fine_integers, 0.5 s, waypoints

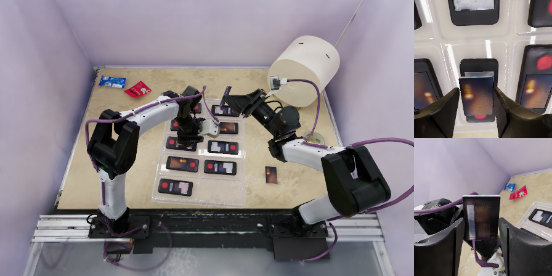R 365 -68 273, 69 69 23, 60 -36 -71, 44. L 327 74 48, -5 -32 -95, -99 13 1, 43. Camera -111 11 859, 48 -1 -88, 0 -100 1
36504,-6827,27255,-14582,260,-12754,4373,32708,7414,4764,18926,-21579,3101,4314

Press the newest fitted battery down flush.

36507,-6828,27242,-14589,264,-12752,2968,32378,7618,3725,18943,-21553,3043,2962
